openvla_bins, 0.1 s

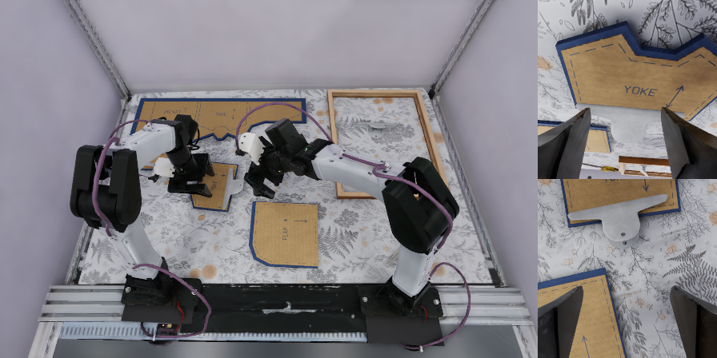R -25 -2 869, -67 19 72, 26 -84 47, 87. L -184 16 927, 9 54 83, 1 -84 55, 69. Camera 855, -2 -49 -87

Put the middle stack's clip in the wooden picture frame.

120 128 134 127 127 125 255 129 129 130 128 128 128 203
